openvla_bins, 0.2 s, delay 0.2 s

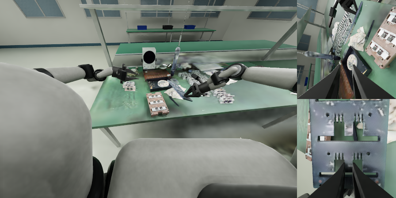R 248 -24 545, -61 37 70, 78 16 60, 12. L -65 -132 486, 93 9 36, -22 93 31, 20. Base. Camera 475, 0 -70 -72

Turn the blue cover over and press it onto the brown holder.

114 124 121 118 114 149 0 134 129 128 137 135 129 57 128 128 128
